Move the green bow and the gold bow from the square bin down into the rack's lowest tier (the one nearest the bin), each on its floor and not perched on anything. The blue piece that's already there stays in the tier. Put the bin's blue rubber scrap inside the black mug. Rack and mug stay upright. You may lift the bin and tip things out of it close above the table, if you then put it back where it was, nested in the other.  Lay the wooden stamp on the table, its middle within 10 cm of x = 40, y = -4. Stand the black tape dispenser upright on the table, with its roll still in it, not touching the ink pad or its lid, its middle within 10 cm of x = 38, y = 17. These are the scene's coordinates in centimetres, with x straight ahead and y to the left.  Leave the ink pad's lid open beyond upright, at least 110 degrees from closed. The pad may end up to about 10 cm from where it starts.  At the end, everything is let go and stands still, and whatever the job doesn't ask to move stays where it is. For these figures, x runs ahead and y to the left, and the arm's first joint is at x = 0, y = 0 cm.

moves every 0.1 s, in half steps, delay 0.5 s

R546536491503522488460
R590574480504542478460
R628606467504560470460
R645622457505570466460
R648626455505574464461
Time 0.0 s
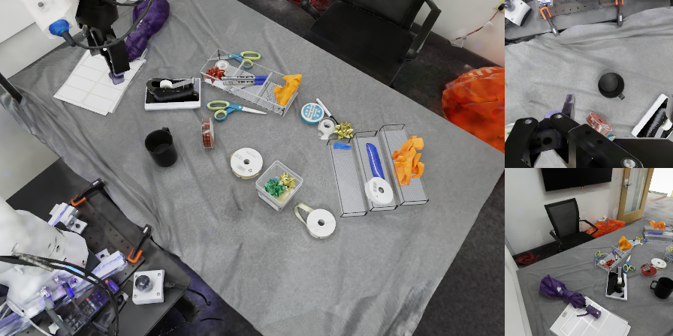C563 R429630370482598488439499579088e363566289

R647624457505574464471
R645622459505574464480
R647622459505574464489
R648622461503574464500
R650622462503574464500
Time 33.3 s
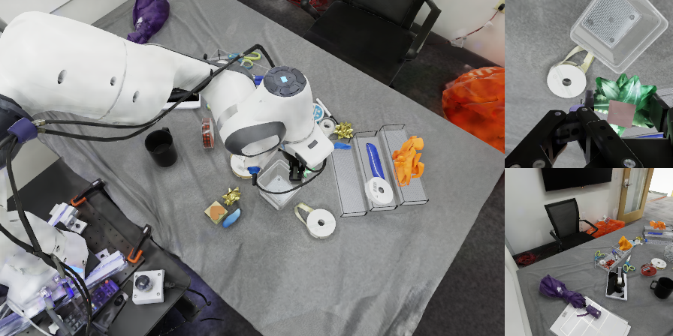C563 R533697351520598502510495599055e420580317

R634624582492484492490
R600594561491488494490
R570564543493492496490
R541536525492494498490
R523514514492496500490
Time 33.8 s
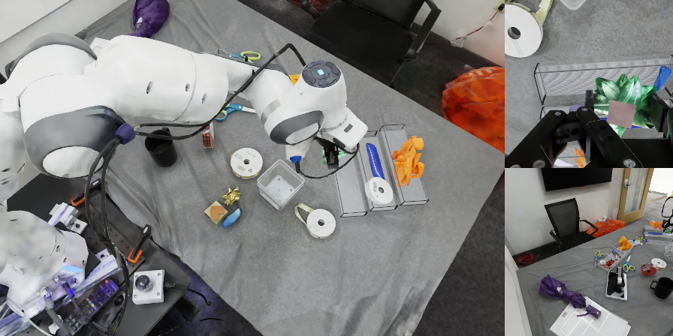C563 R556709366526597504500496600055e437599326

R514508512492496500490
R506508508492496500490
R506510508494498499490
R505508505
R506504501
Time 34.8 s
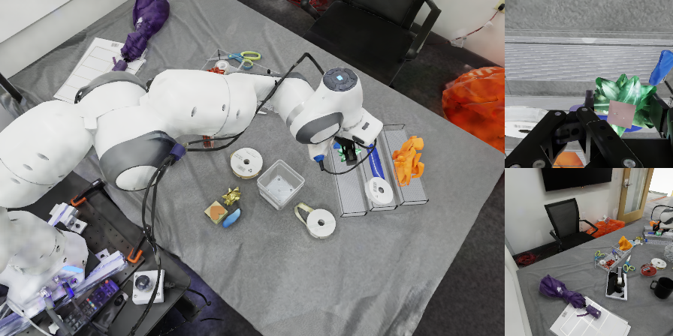C563 R571724375528596503493499600055e447623332

R496498499
R496498499
R496498501
R496500501
R496500499
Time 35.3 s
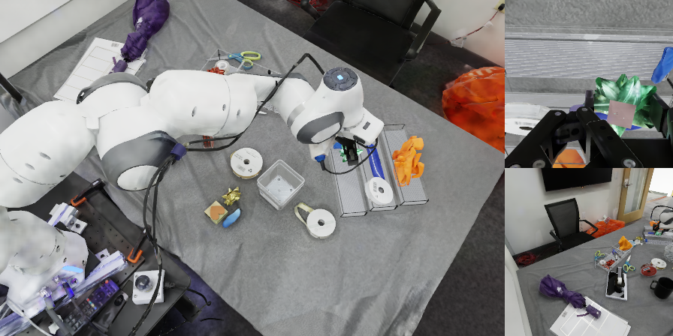C563 R571723375529596502493500600055e447624332

R497518495
R499538489499500504490
R501556490
R504566491
R509552496
R515546500
R518538503
R518536503503500495490
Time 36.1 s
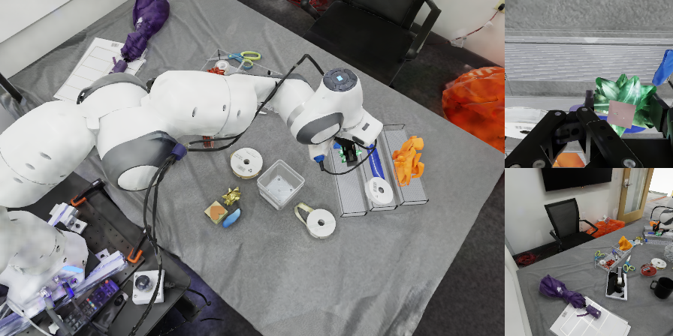C563 R571725374528596502494500600055e448625332

R519528505503500495490
R519526505505500495490
R519524505505500495490
R519524505505500495490
R519524505505500495490
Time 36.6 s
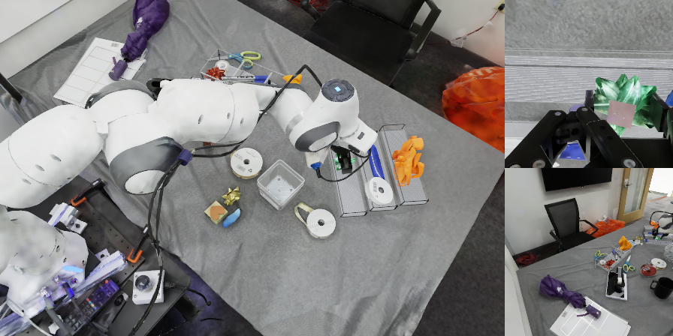C563 R569734373525597500494502600055e449629332

R519526505506500493490
R519524505506500493490
R519520505505500495490
R517514504505500495490
R517510504505500495490
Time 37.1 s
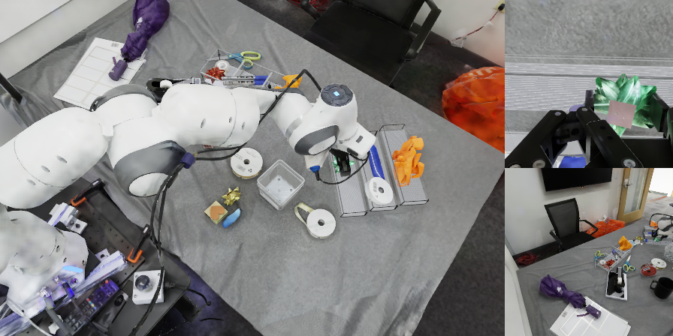C563 R569738373525597500494502600055e449632333

R516508504505500495490
R516506504505500495490
R516506504505500495490
R514506503
R510506502
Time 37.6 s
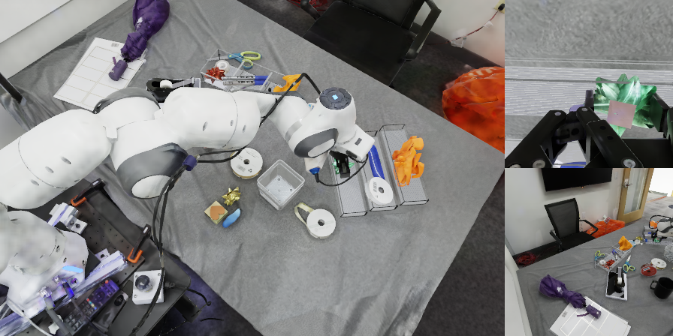C563 R569741373526597500494502600055e450634333

R506504501
hold
hold
R500496502
hold
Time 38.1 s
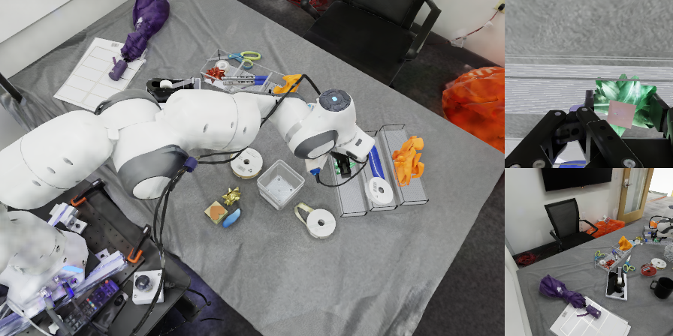C563 R571741373527596501494501600055e450635333

hold
hold
hold
hold
hold
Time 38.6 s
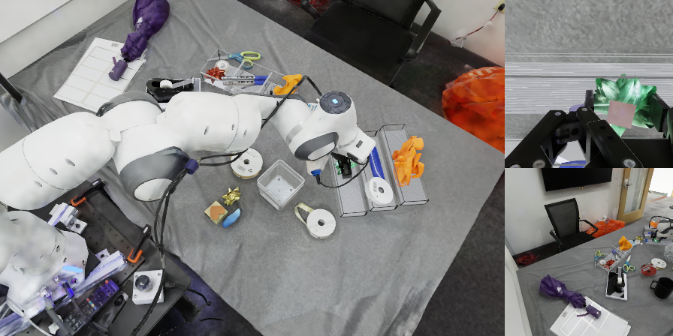C563 R572741373528596502494499600055e450637332

hold
R496500499500500502524
R496500499500500502524
R496500499500500502524
R496500499500500502517
R496500499500500502508
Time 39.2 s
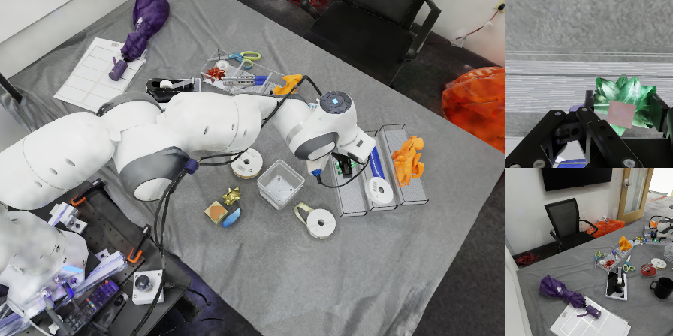C563 R572741374528596502494500600055e450637332

hold
hold
hold
hold
hold
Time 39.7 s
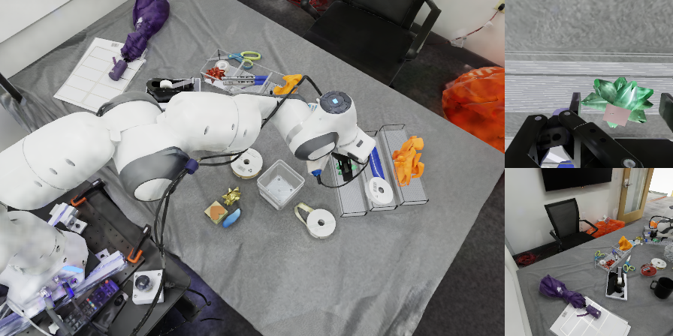C563 R572741374528596502493500600078e450637332

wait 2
R496476501
R492454500
R484410500
R470378496
R449352491499498504500
R427338486497496505500
R390340476495482511500
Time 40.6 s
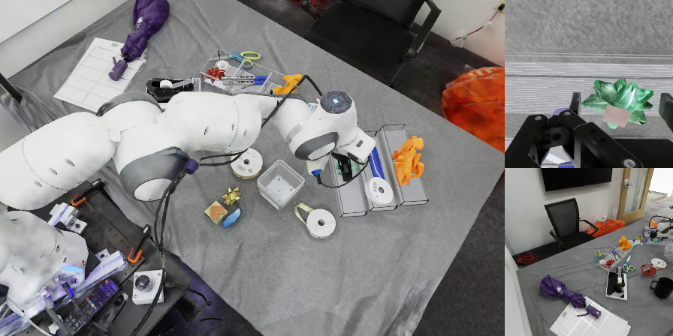C563 R572741374528596502493500600078e450635332

R360346466494470515500
R332364455496462517500
R315376447496458517500
R299402438494454517500
R288424433493450519500
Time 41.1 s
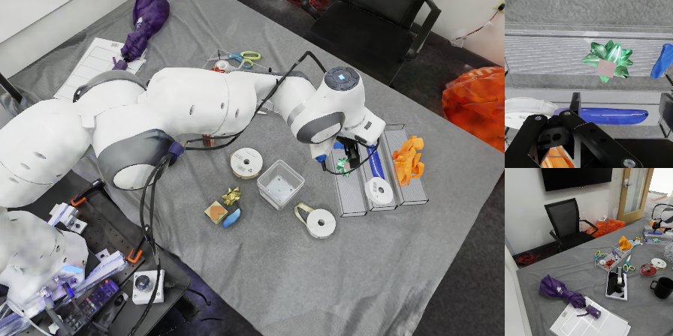C563 R570718374529596503491499600078e446619331

R280460431491448518500
R277484429491446518500
R291518430490450514500
R304542434491452512500
R331574440494462509500
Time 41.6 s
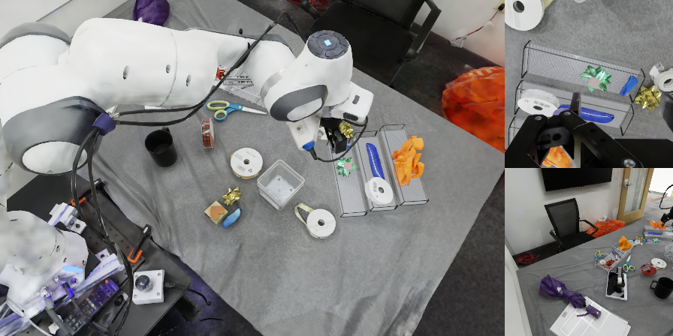C563 R547693370518598506466500594078e430590324

R356598449495470503500
R379620455496476501500
R393632460496478499500
R404636463496478499500
R411640467497476497500
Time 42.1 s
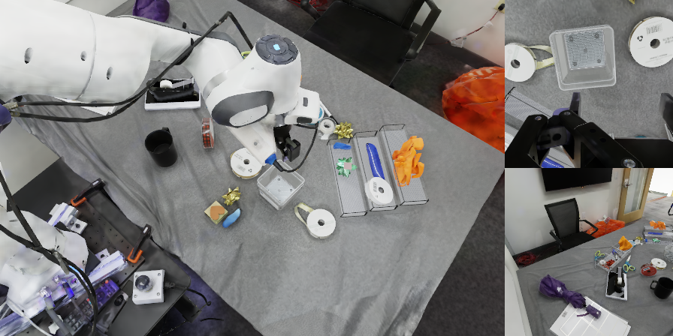C563 R511693360504600504436499577078e412574316

R442602477497484497500
R470562486497490495500
R497524495500496494500
R511504499500498492500
R513500499500500492500
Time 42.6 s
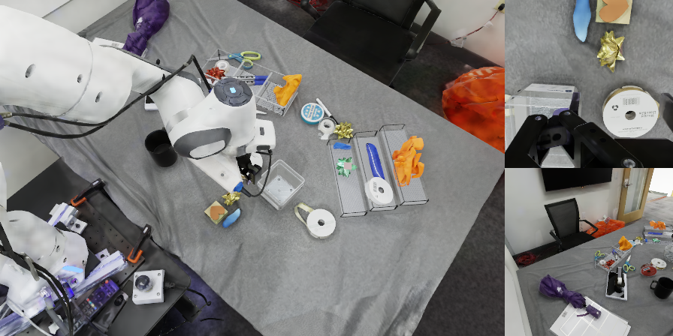C563 R488715353498600501424497565078e408573315

R511500499500500492500
R507500498500500494500
R503502497
R499502496
hold
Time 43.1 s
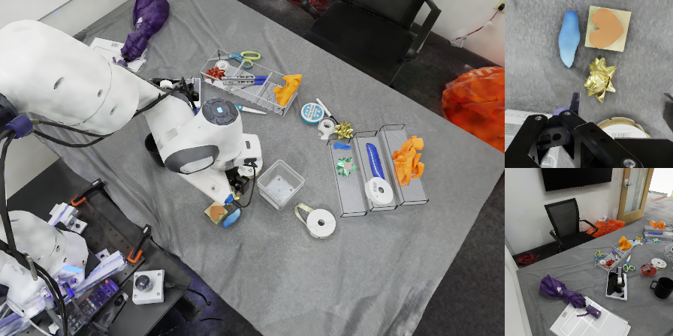C563 R482725351497600500420497560078e412575317

hold
hold
hold
hold
hold
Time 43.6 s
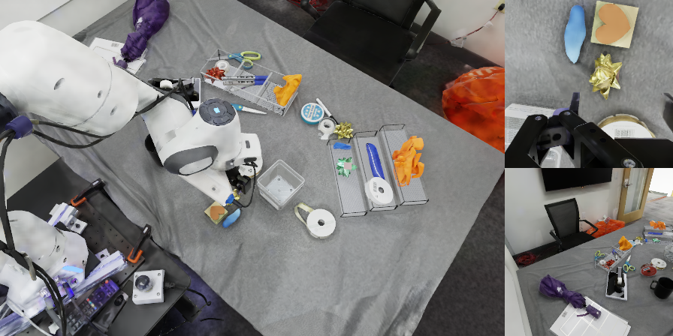C563 R483725351500600500420500560078e412575317

R502528500500502500500
R501554502
R501560502500504500500
R501572504
R503572503
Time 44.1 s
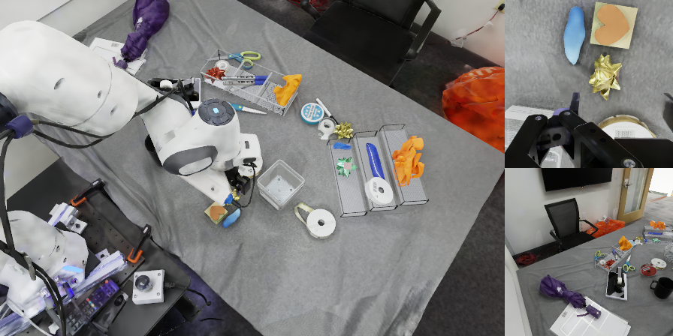C563 R483725351500600500420500560078e412575317

R507566504
R509550504
R513542505
R515536508
R515534508
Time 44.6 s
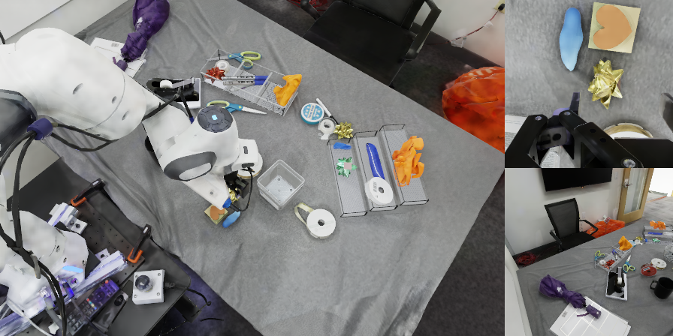C563 R482732351500600500421500562078e416577319

R513534507
R513534505
R511534505
R511534505
R511530505
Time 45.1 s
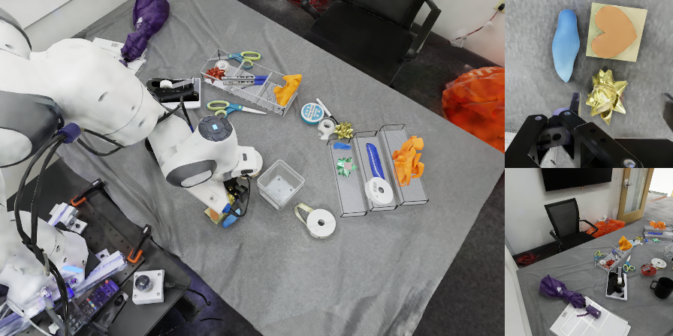C563 R481739351500600500421500562078e421581321

R511524505
R513518505
R513514505
R511512505
R509512504
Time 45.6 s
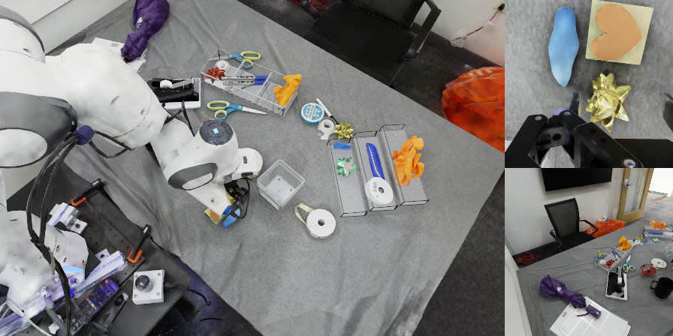C563 R481743351500600500421500562078e424584322

R506510501
R502506500
hold
hold
R498496500
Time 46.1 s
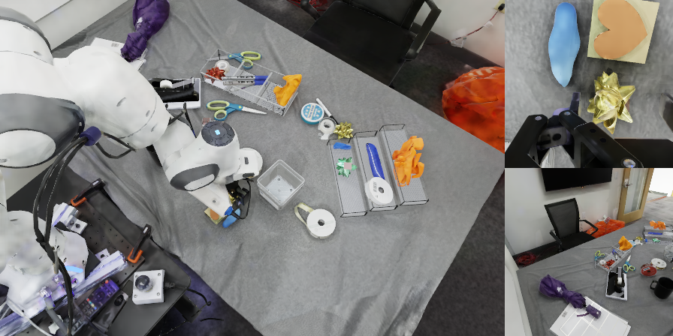C563 R482744351500600500421500562078e425585323

R498496500
R498496500
R498496500
R498496500
R498496500
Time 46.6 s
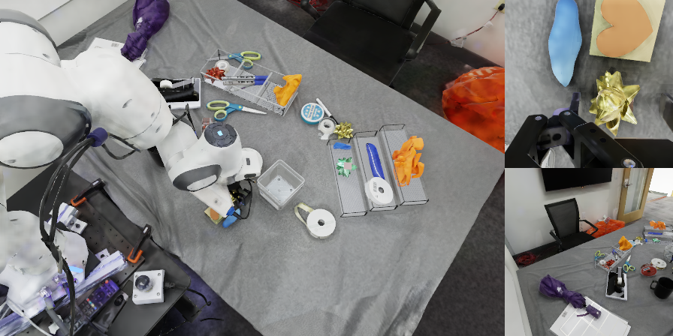C563 R483746351500600500421500562078e426586324

R498496500
R498496500
R498496500500500500460
R498496500500500500460
R498496500500500500460
R498496500500500500460
R498496500500500500460
R496498499500500502460
R497500497500500502460
R497500497500500502460
R497500497
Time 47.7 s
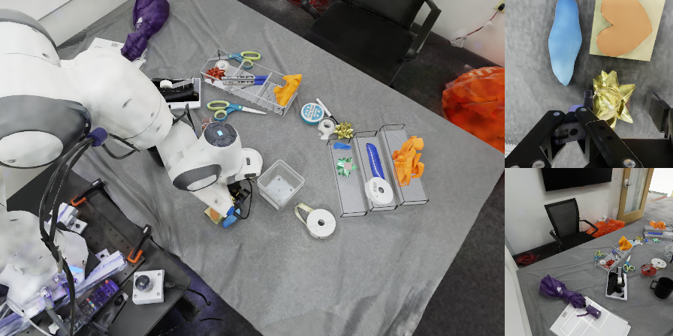C563 R483745352500600500421500562055e426586324

R497500497
R496500499
hold
R498452500
R500404500
R500360500
R498334501
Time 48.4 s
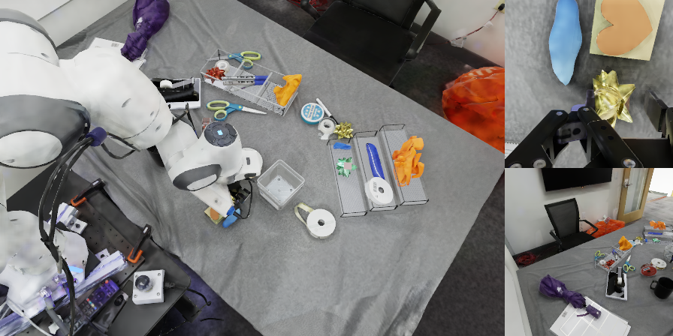C563 R483745351500600500421500562053e426586323

R502332500
R511342499
R556380500507518496490
R599416501512534493490
R648454503513546491490
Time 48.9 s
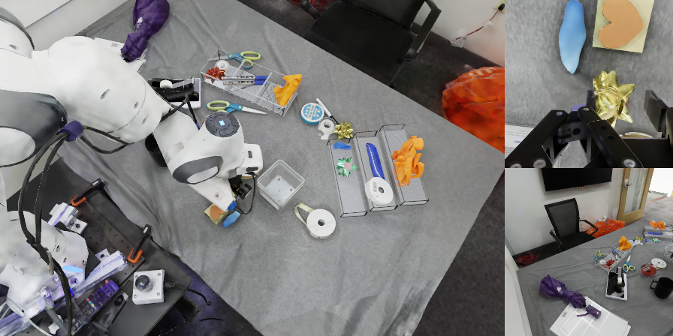C563 R484734351499600499421500562053e419580321

R680480505513554491490
R700502510513554491490
R711518515513554491490
R715532516511554490490
R714540518511554490490
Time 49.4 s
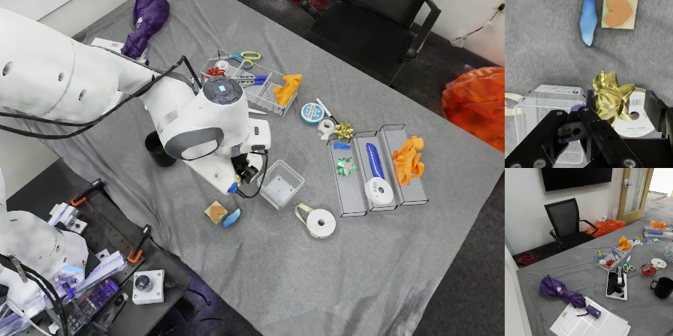C563 R491708351503600501428502569053e405571314

R708554518508550492490
R702566518508548492490
R689586519506542491490
R680600521504538491490
R672614521504534493490
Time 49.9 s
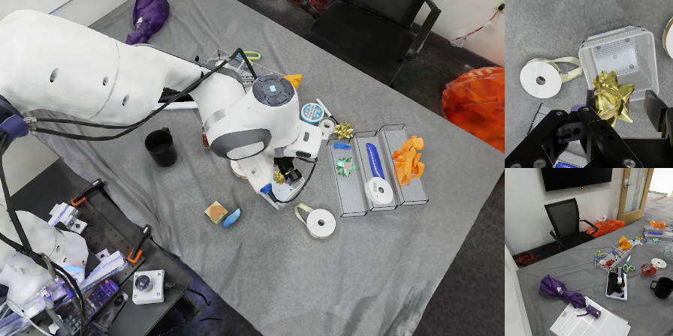C563 R523702350513599504455502589053e417578317

R670622523504534491490
R628598522504522493490
R588572520501512494490
R553546520
R532526519
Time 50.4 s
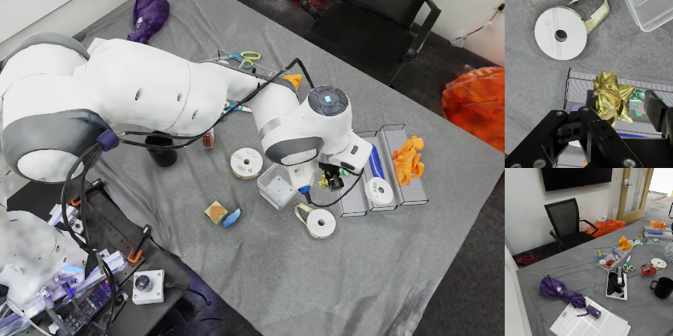C563 R553710349520598503482501598053e435596322

R521518516
R515518512
R512520509
R511516505
R508510502
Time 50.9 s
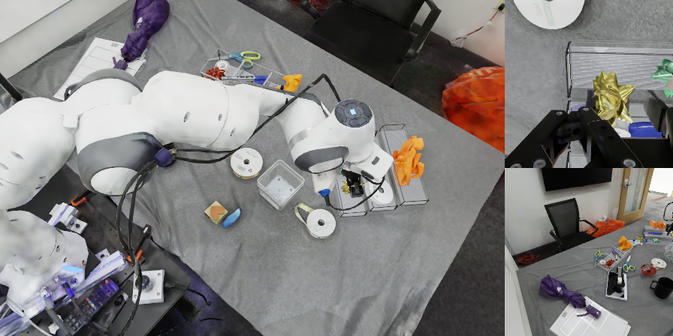C563 R570722350524597501493501600053e446615326

R504502501
R502496499
R498494500
R496494499
R494498499
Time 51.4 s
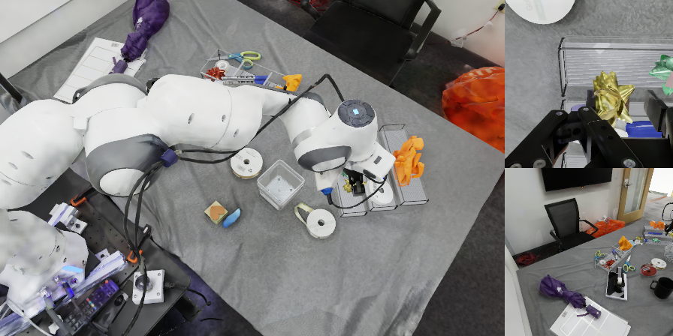C563 R572724352524597501494500600053e448618327

R494498499
R494498499
R494498499
R494498499
R494498499
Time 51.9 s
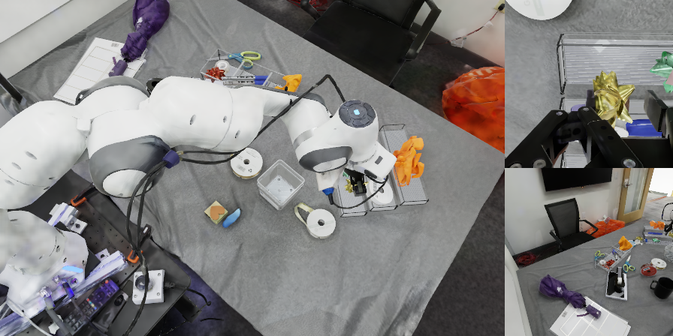C563 R573724352524597501494500600053e448620327

R500516500
R506536501
R508552500
R512564501
R516552504
R521548505
R525542506
R526540504501500494490
R526532504501500494490
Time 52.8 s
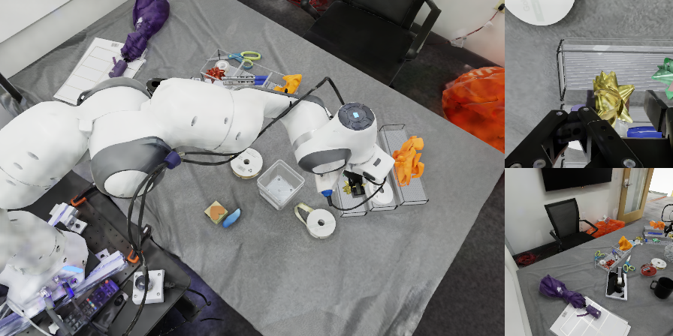C563 R571728352523597501494500600053e448621327

R526528504501500494490
R526526503504500493490
R526526503504500493490
R524528502504500493490
R524530502501500494490
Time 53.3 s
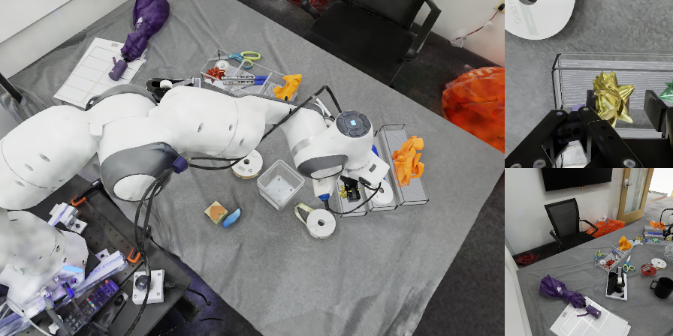C563 R570735352521598500493501600053e450626328

R524528502501500494490
R524522502501500494490
R523518500501502494490
R521516499503502495490
R519514499503502495490
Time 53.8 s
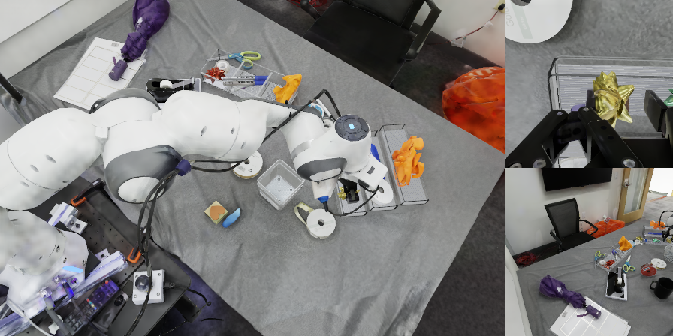C563 R571738352521598501493501600053e450628328

R518512501503502495490
R518512501
R518512503
R514508503
R509504504
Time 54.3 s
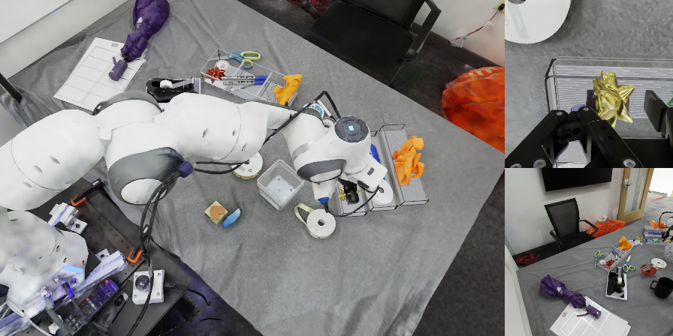C563 R571740352521598501493501600053e451630328

R505500505
R501496502
R500496502
R498496500
R496498499
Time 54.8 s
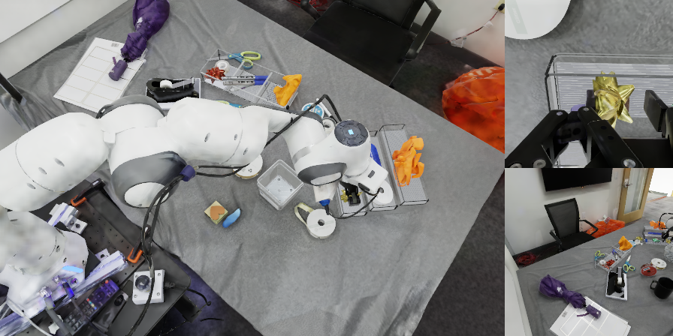C563 R573742352523597501494500600053e451632327

R494500499
R494500499
R494500499
R494500499
R494500499
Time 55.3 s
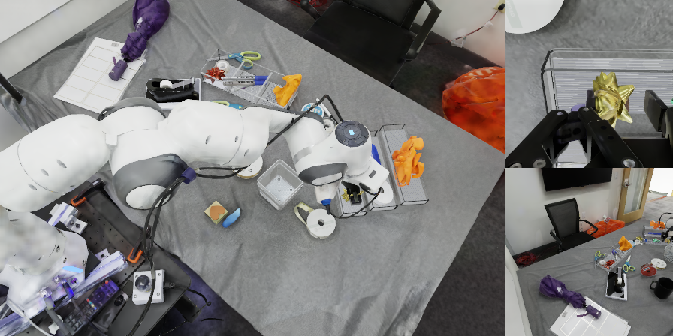C563 R574742352524597502494499600053e451633327

R494500499498500501524
R494500499498500501524
R494500499498500501524
R496500499498500501518
R496498499498500501509
R496498499
R496498499
R498498500
R499496498
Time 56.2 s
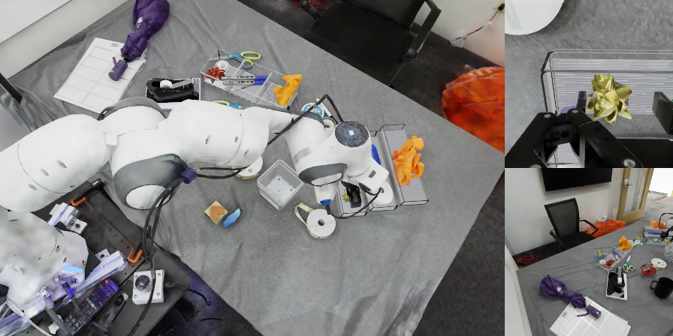C563 R574742352524597502494499600072e451633327

R499496496
R501496496
R501496496
R497476497
R492456498
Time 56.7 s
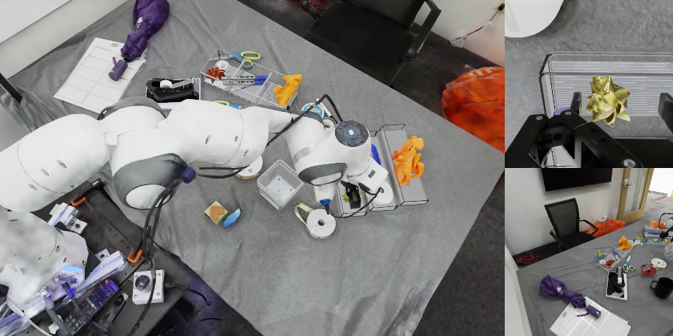C563 R574742353523597502494499600077e451633327

R480418499
R469388498
R436376494501506504500
R404374488502514507500
R357394480501528511500
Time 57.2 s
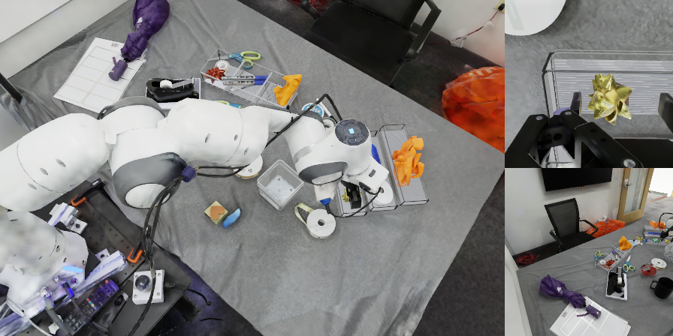C563 R574741352524597501494500600077e451632328

R321412475502538515500
R294434472504544517500
R282448471504546516500
R277464470507546514500
R277474468507546512500
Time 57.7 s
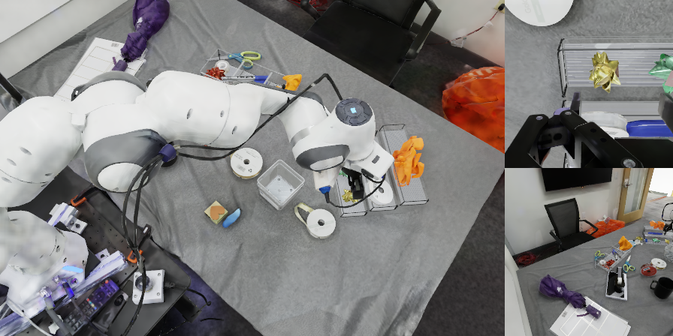C563 R569722352524597500498500600077e445615328

R285488470508546510500
R293496472508546508500
R306510475509544506500
R318520478509540504500
R334536480510536501500
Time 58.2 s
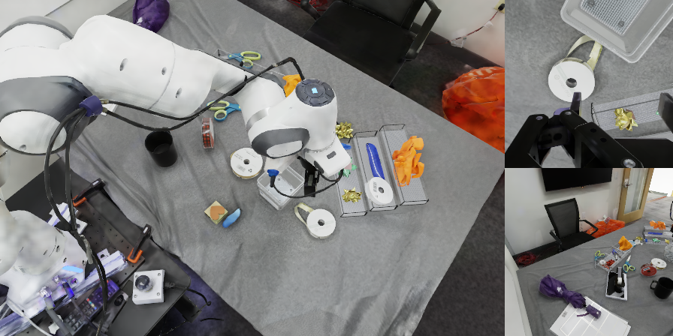C563 R537711347513599495526502596077e427589329

R346548481510532501500
R357558484511532499500
R365564486511532499500
R413542494509522496500
R458518504508514494500
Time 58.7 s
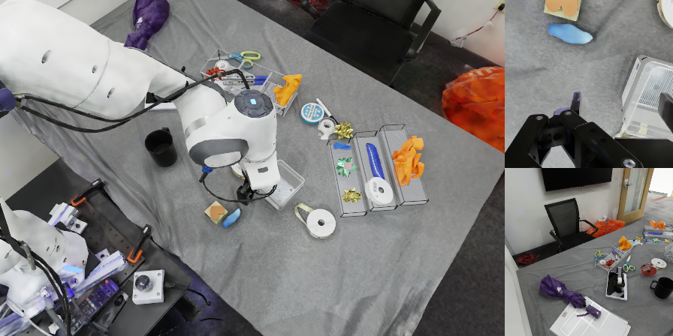C563 R500713341501600495553504585077e410575323

R497498512506508493500
R516488517506504491500
R521488516506502491500
R521490516506502493500
R515492512503502495500
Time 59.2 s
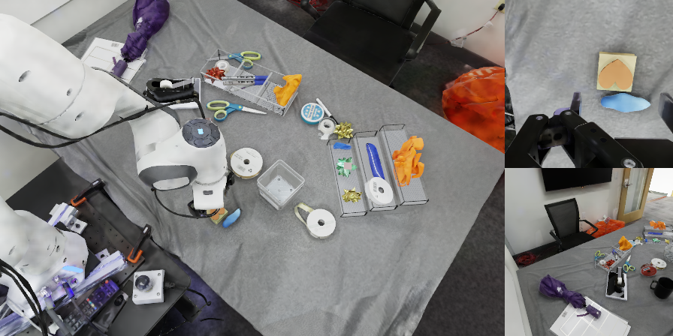C563 R472725336497600497567504574077e403571319

R511496507
R507498504
R504500501
hold
hold
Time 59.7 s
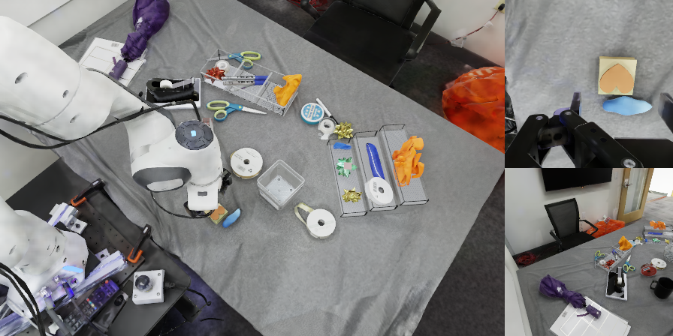C563 R472725337499600499569501572077e402571318

hold
R500532500
R500558500
R500562498
R501574488
R506572485
R511568488
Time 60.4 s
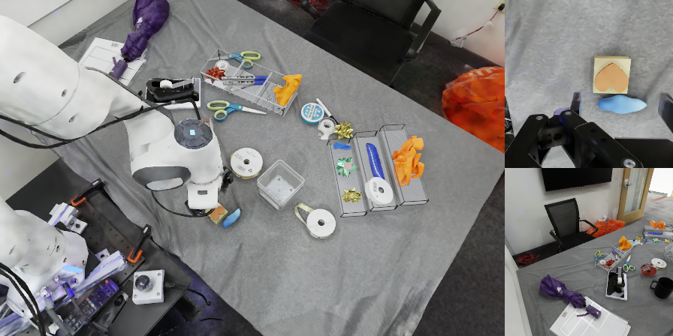C563 R473724338500600500569500572077e403571319

R513552489
R513546491
R512540493
R512538493
R510536492
